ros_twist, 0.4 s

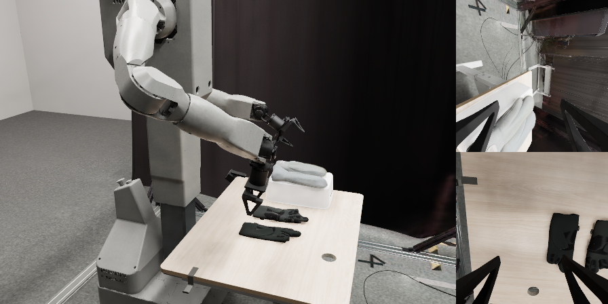R 427 -278 166, -18 -1 -98, -11 99 1, 89. L 441 384 203, 84 3 -54, 54 0 84, 89. Base. Camera 785 -1474 813, -33 88 -34, 94 35 0

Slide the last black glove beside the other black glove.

finished: true
